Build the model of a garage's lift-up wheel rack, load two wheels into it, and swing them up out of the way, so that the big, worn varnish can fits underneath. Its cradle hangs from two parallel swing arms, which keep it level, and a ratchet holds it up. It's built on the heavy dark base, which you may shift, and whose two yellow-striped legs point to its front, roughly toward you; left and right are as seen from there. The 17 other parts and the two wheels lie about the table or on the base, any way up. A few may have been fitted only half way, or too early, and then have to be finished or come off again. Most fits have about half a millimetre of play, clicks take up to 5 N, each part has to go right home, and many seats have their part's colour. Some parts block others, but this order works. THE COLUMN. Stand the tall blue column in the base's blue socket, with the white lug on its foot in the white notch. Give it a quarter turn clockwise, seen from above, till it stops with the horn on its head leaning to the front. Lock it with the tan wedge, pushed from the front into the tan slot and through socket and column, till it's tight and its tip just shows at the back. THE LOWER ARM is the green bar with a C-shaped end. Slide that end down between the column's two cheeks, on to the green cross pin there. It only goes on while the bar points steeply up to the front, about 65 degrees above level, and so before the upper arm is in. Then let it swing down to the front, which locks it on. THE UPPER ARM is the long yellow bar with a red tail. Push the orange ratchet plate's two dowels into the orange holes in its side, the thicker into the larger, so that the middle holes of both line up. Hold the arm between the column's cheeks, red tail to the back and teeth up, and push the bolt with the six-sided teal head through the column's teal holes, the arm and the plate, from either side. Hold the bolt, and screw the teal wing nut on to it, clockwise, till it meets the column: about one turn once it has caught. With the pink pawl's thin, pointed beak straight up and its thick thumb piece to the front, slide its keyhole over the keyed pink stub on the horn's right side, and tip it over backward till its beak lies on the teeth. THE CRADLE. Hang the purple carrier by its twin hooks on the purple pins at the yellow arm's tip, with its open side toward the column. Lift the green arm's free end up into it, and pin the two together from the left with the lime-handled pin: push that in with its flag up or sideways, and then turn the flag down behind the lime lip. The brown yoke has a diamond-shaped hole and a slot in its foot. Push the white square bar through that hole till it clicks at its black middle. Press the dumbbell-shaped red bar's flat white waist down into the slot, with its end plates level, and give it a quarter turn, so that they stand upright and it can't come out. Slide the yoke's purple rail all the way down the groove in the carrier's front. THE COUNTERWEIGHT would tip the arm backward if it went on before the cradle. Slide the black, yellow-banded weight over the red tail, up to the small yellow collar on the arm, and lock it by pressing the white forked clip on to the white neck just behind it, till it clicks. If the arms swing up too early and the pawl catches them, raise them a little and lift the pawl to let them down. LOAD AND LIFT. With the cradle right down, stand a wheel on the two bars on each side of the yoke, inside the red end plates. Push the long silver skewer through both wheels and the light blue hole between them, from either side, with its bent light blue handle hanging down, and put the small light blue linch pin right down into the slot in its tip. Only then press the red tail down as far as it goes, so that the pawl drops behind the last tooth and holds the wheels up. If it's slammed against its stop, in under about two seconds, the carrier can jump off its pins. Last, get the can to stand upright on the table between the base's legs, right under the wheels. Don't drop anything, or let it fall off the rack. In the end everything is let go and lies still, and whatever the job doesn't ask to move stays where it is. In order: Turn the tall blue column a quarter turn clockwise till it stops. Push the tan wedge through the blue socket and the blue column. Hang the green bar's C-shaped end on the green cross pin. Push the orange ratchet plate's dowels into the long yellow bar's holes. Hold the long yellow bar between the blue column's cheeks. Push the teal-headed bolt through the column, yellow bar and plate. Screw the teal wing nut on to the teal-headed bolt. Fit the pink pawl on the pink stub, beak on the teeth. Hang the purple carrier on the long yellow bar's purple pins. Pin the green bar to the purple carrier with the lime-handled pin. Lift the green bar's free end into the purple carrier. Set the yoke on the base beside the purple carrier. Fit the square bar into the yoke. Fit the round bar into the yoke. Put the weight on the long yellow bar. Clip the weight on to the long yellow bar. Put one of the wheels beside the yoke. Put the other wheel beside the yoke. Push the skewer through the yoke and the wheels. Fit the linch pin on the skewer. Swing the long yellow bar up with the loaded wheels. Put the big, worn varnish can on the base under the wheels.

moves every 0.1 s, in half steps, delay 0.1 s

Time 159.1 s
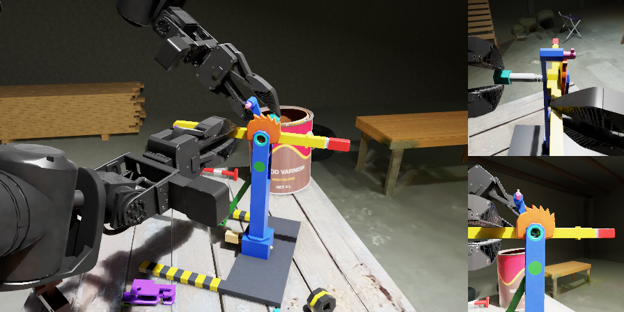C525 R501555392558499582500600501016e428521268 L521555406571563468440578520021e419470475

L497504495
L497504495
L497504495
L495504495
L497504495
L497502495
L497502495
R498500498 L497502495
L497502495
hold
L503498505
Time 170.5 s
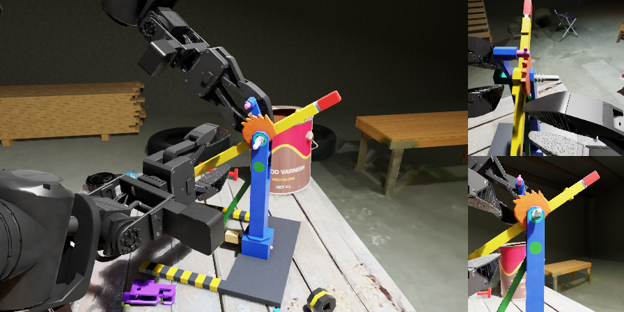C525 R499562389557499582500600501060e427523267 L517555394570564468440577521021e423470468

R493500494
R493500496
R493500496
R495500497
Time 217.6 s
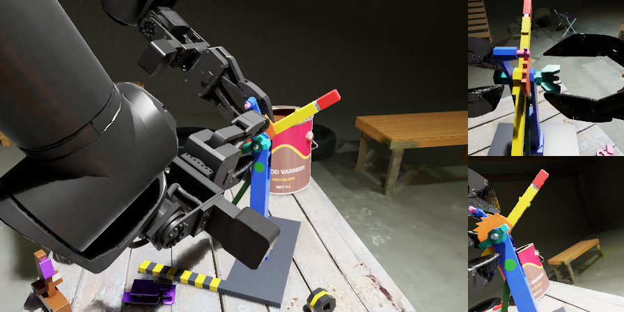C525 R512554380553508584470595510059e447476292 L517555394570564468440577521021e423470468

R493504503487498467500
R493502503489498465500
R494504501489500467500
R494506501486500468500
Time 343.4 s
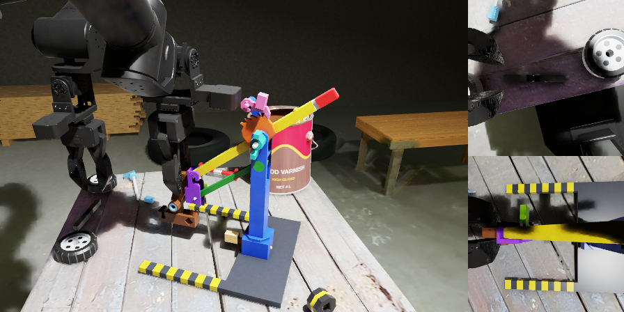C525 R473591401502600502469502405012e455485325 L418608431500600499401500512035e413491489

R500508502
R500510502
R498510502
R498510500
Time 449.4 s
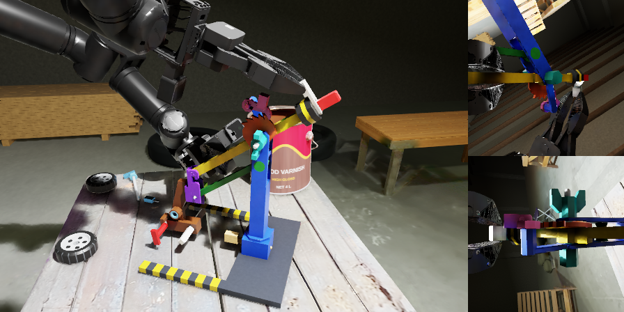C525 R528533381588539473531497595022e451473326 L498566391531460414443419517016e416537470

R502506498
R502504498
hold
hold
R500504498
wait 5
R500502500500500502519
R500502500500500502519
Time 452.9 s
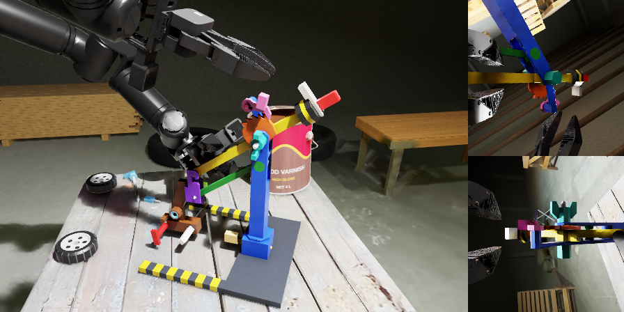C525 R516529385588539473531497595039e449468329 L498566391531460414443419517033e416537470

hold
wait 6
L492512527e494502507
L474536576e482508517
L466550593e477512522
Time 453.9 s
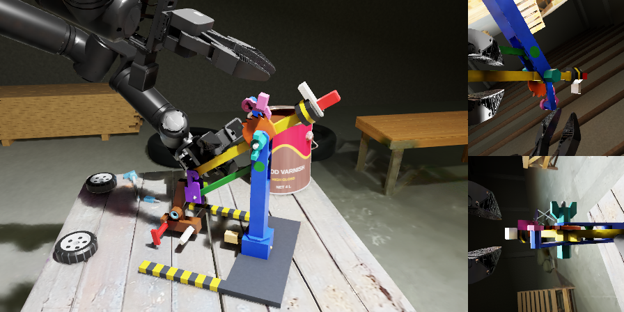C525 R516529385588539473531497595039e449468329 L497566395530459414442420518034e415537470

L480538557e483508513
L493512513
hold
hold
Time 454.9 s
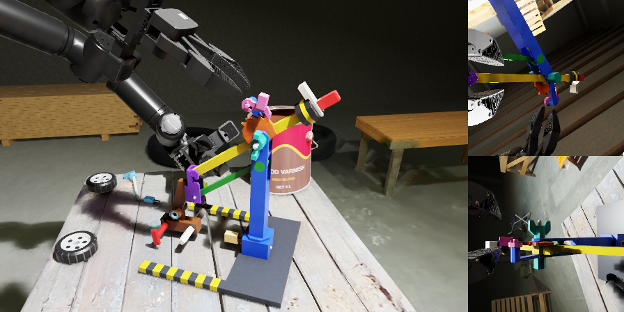C525 R505535382579555472533499594039e449468324 L494572404531460414443419517034e413538473

R410512491506496530500e498498463
R462502498504498511500e499500484
R490500500
hold
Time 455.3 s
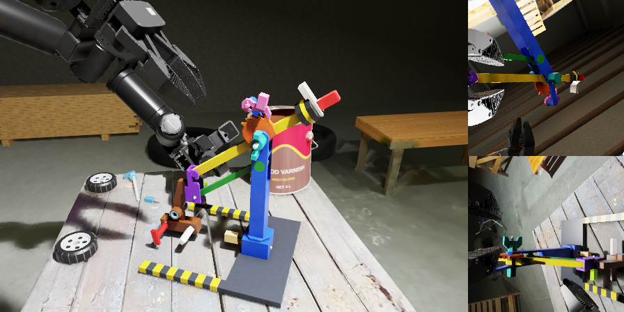C525 R487538380565572477532502595039e449467316 L494572404531460414443419517034e413538473

hold
hold
R498518500499498506500e503508496
R490562498498496520500e510526492
R477622493500494539500e518552483
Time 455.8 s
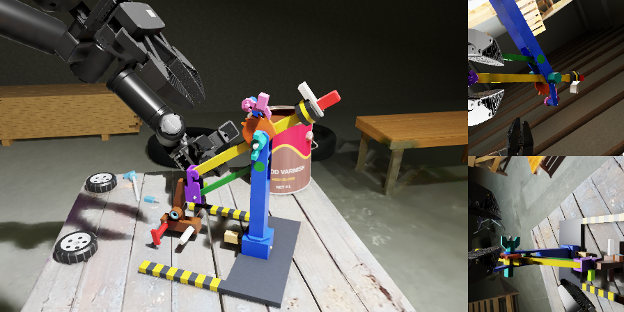C525 R487541380563574477531503595039e450469315 L494572404531460414443419517034e413538473

R449674489505494556500e523574476
R411708487509496571500e523592470
R368716495516498581500e517606467
R334700504525504587500e510610463
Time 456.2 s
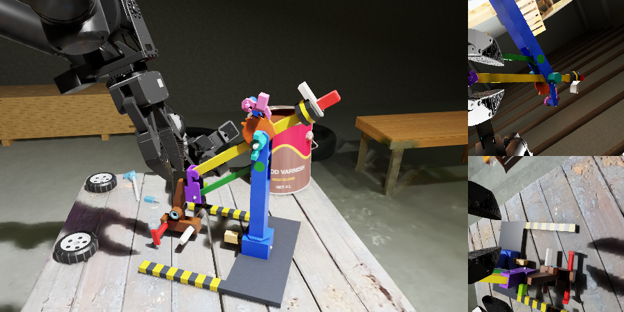C525 R473576380528595485523509597039e453483311 L494572404531460414443419517034e413538473

R313666516531514586500e502608464
R321622526533522578500e493598464
R344580532531526568500e488584469
R386548529524524550500e487566475
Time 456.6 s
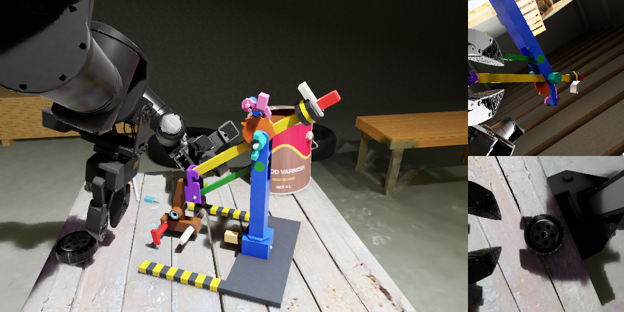C525 R437605385470595508528501596039e454502304 L494572404531460414443419517034e413538473

R435524519514516530500e491540486
R474512507503508513500e497518495
R498504502
hold
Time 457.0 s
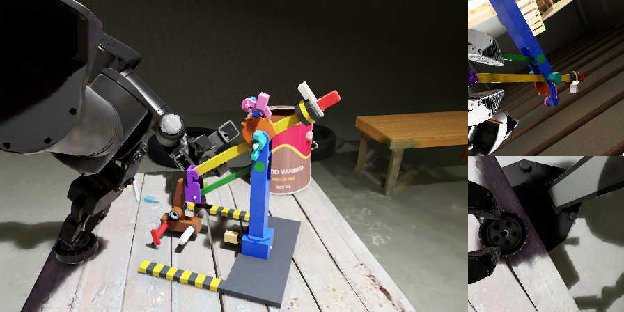C525 R425610388454587519538499593039e452509301 L494572404531460414443419517034e413538473

hold
hold
R500504500500500500540
R498506502500498500540
R498506502500498500540
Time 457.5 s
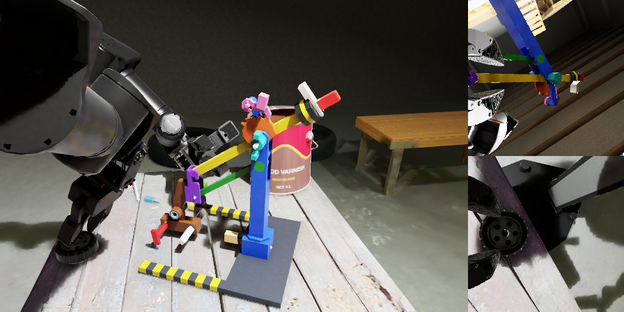C525 R425610388454587519538499593057e452509301 L494572404531460414443419517034e413538473

R498506502500498500524
R498506500500498500512
R496506499500498500505
R496506499
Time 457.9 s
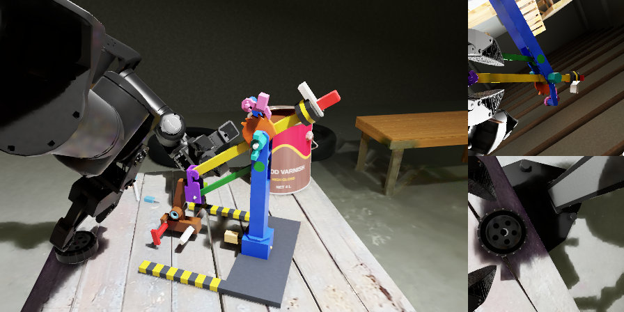C525 R424611389454587519537499593089e452510302 L494572404531460414443419517034e413538473

R496506499
R498506500500498500500
R498506502
R498506502498498498500
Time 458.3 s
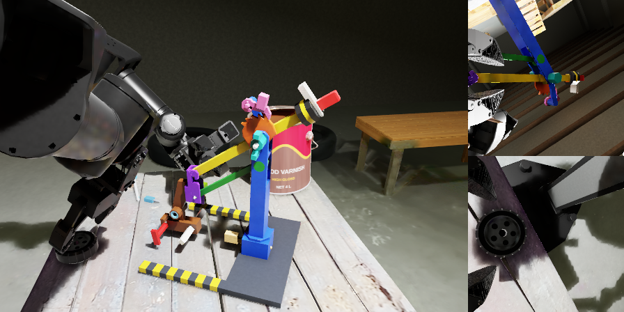C525 R424611389454587519536499593090e452511302 L494572404531460414443419517034e413538473

R498506500
R498504500
R498504500
R498504502500498500500
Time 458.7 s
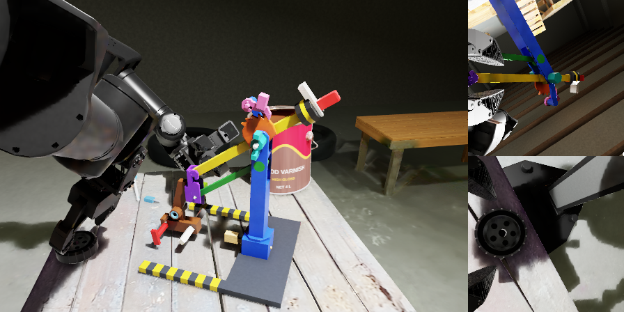C525 R424612389454587518536500593090e452511303 L494572404531460414443419517034e413538473

R496506501
R498506500500496500500
R498506500
R498506500
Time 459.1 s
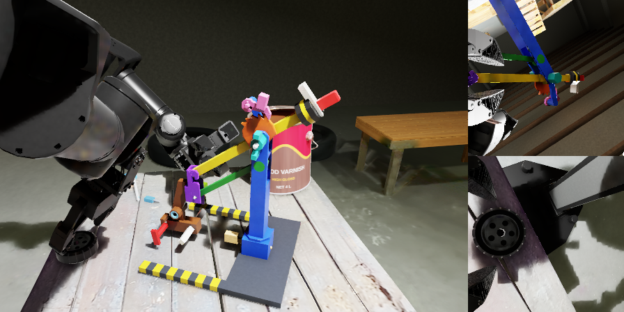C525 R423613389454587517534500594090e452511304 L494572404531460414443419517034e413538473

R496506499
R496508501
R498508502500498500500
R498506500
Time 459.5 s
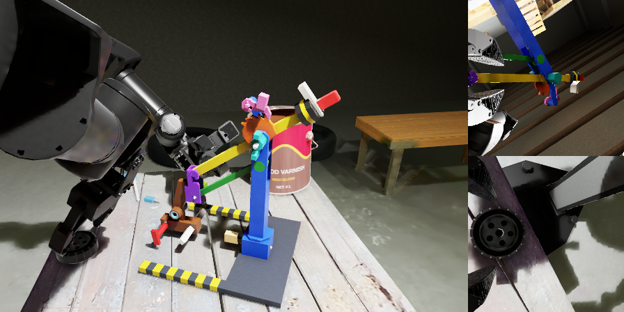C525 R422614389454587517534500594090e452512305 L494572404531460414443419517034e413538473

R500504500
R498504500
R498506500
R498506500
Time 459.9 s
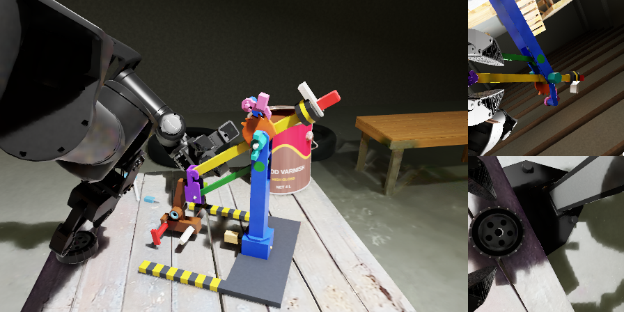C525 R422615389454587517533500594090e453512305 L494572404531460414443419517034e413538473

R496506501
R498506502
R498506500
R498506500
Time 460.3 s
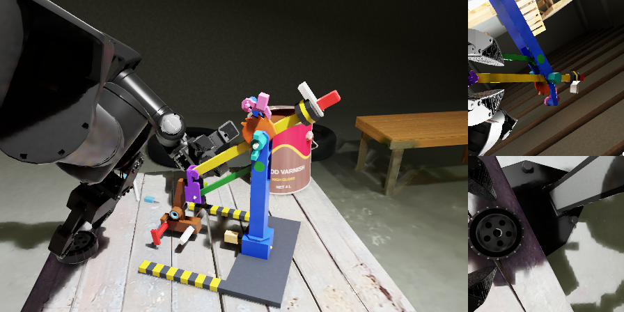C525 R422615390454587516533500594090e452513306 L494572404531460414443419517034e413538473

R498506502
R498506502
R498506502
R498506500
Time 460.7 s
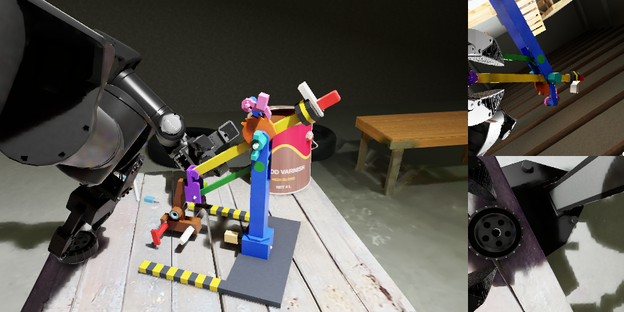C525 R421616390453587517533500594090e452513306 L494572404531460414443419517034e413538473

R498506502
R498506502
R498506502
R498508500
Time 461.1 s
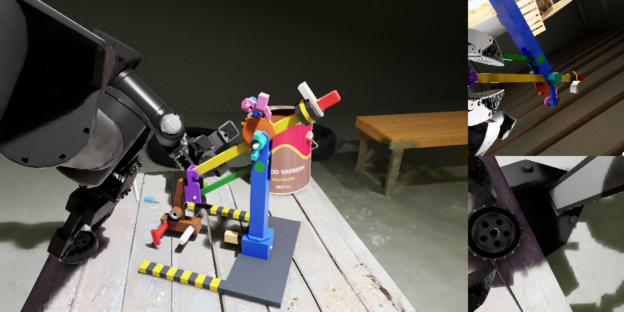C525 R421617390453587517533500594090e452514306 L494572404531460414443419517034e413538473

R498508500
R498506500
R498506502
R500504502
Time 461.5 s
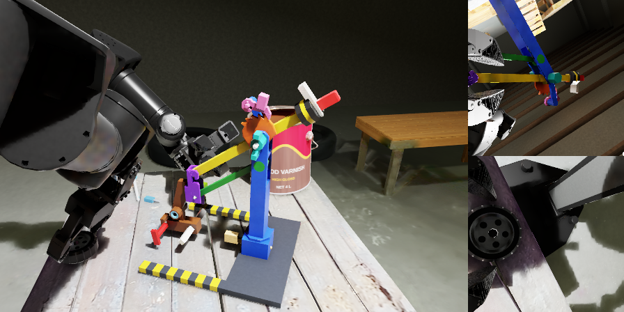C525 R420618390453587517533500594090e452515306 L494572404531460414443419517034e413538473

hold
hold
hold
R500502500500500500460
R500502500500500500460
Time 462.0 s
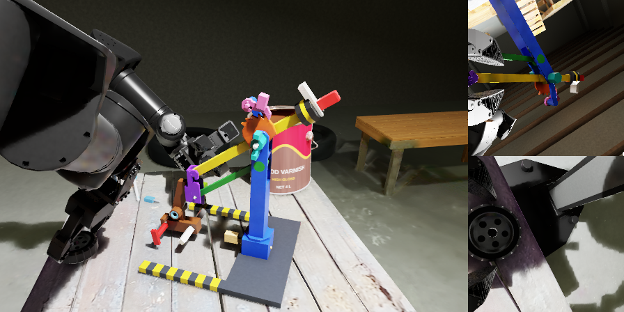C525 R420618390454587517533500594090e452515307 L494572404531460414443419517034e413538473

R500500500500500500460
R500500500500498500460
R500500500500498500460
R500500500500500500460
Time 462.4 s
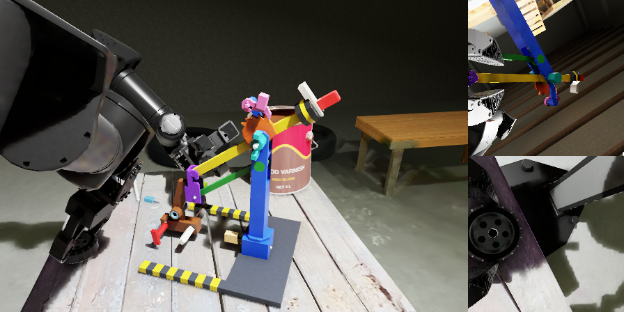C525 R420619390453587516533500595078e452515307 L494572404531460414443419517034e413538473

R500486500
R500474500
R500440500
R502414500
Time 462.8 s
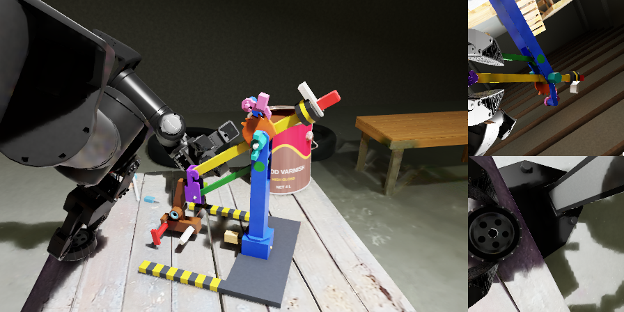C525 R420617390453587516533500594078e452514306 L494572404531460414443419517034e413538473

R503438505
R505476505
hold
hold
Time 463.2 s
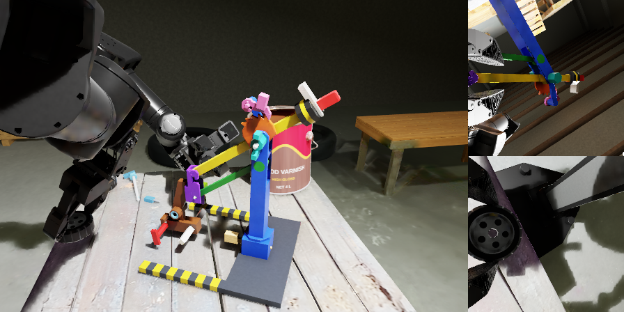C525 R420606390454587516533500594078e453508304 L494572404531460414443419517034e413538473

R505498497502500498490e499496494
R524496495508498491490e497492483
R547494490514494481490e492484468
R566490485520490474490e490478453
R576484479523486468490e484472441
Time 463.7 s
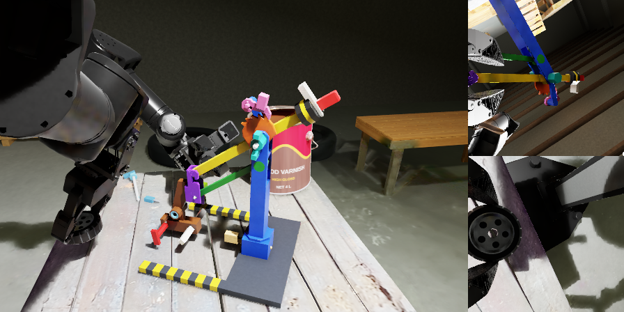C525 R425606389459589520531492595078e452506300 L494572404531460414443419517034e413538473

R581476472526484463490e476468431
R576466467527480461490e469466426
R567462461527476461490e461468422
R556460457525474460490e455470423
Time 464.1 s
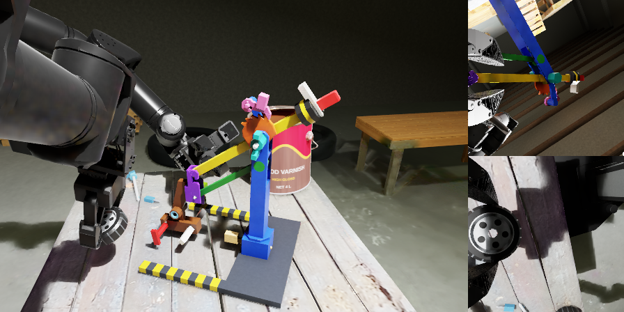C525 R440602385479592533514469594078e448501287 L494572404531460414443419517034e413538473

R543462452520474461490e450474426
R529464451516472464490e449480434
R520468453512474470490e449484440
R513474458509478475490e453488449
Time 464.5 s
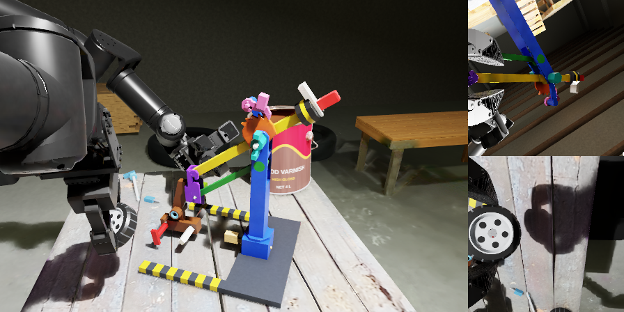C525 R450594374497589546481454587078e437496271 L494572404531460414443419517034e413538473

R508480463506482479490e459492461
R502486472503486484490e467496471
R501492484502490490490e479498481
R501496494501496496490e491500492
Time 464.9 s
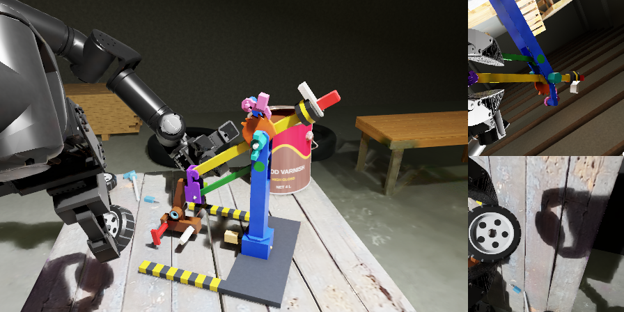C525 R451591368503587549465455582078e430494264 L494572404531460414443419517034e413538473

hold
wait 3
R506500501500500498490e500500500
R527508506504502493490e504502503
R555520512508502483490e511506508
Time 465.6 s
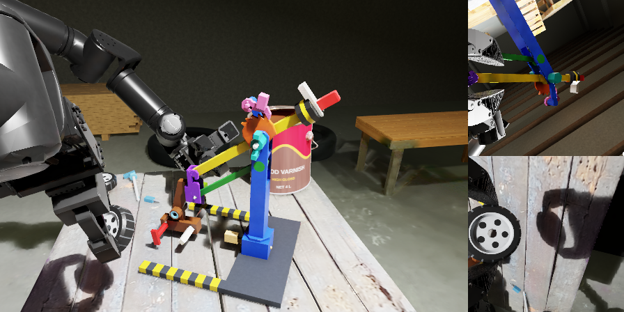C525 R451591367503587550463455581078e429494263 L494572404531460414443419517034e413538473

R575530512507502477490e516510514
R587532516510498471490e521514519
R593528526513494466490e524516521
R588524531516488463490e526518524
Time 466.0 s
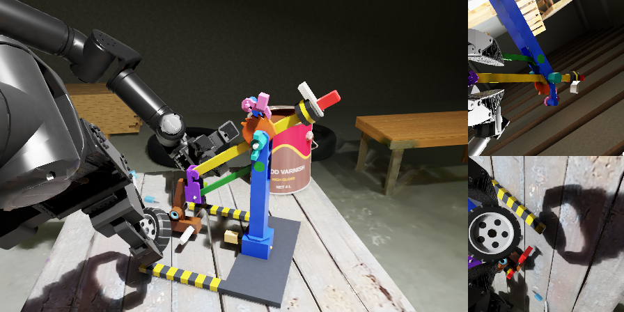C525 R466594371518581556456456578078e432496266 L494572404531460414443419517034e413538473

R571516540518480461490e525520526
R550510543518474461490e523522527
R524504550518468461490e523524527
R499500551518462465490e521524527
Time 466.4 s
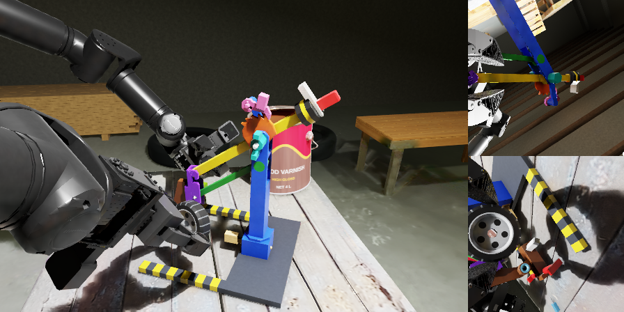C525 R482595380531564570434462565078e436500271 L494572404531460414443419517034e413538473

R474500548516460471490e517524524
R461500541514462474490e516522522
R452504533510466480490e512520519
R456506523507472487490e509516516
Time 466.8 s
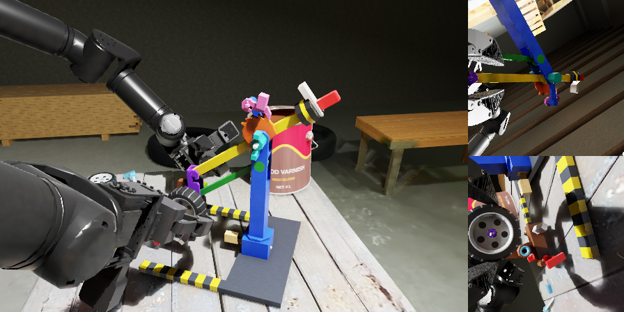C525 R478593391521546586410475536078e440504276 L494572404531460414443419517034e413538473

R471506512504482493490e506510509
R489504504503494496490e503504505
R498504500
R498506500
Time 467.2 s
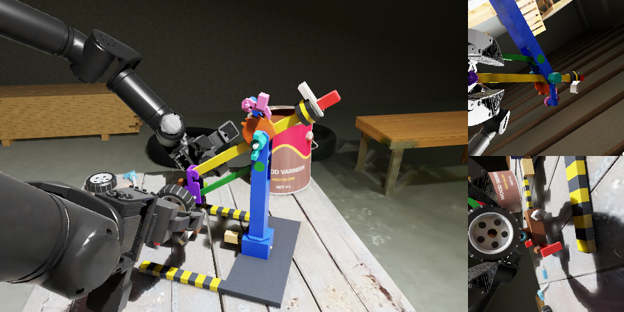C525 R473593394514543589406478525078e441506277 L494572404531460414443419517034e413538473

hold
hold
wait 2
L498502500505502497500e500498502
L488510498517504485500e500490510
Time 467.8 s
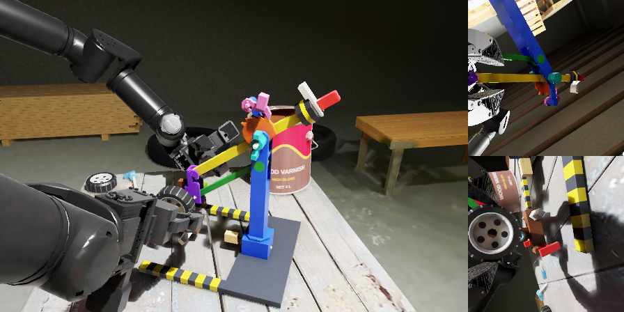C525 R473594394514543589406478525078e441506278 L493572404531460413443420517034e413538473

L482516500533508470500e500478520
L472520506546512459500e500468529
L468518514549514451500e497462534
L463516519548518447500e495462536
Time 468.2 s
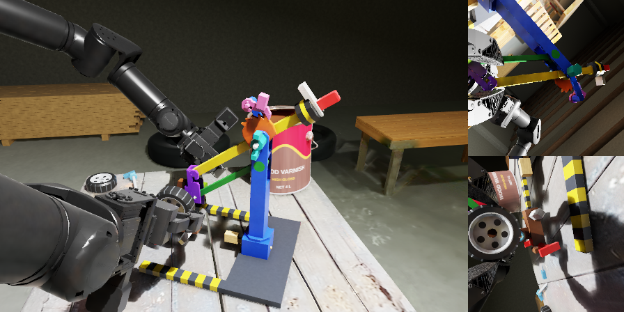C525 R473594394514543589406478526078e441506278 L488576403517478404426432503034e413534477

L463512521542520446500e495464532
L467506520535518450500e494466527
L472506517527516461500e493472523
L483502513515510477500e495482513
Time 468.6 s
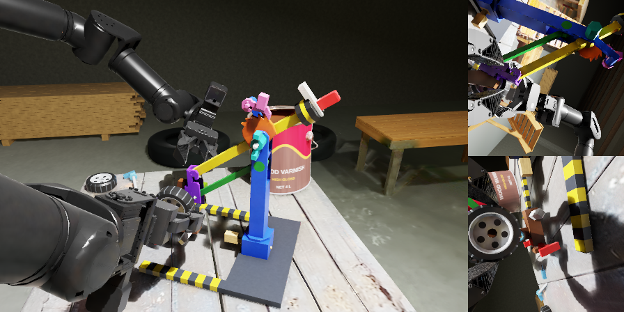C525 R473594394514543589406478525078e441506278 L481579406501502400408460498034e412528482

L496498507506504491500e499492506
L499500504
L501498504
L501498504
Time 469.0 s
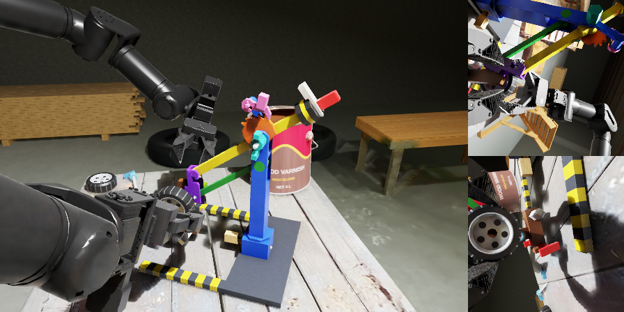C525 R473594394514543589406478525078e441506278 L479580407497508400405470501034e411526484

L503498505
hold
L500500500502502498500e502496502
L491506494511508494500e506488501
L484514488523516488500e512474501
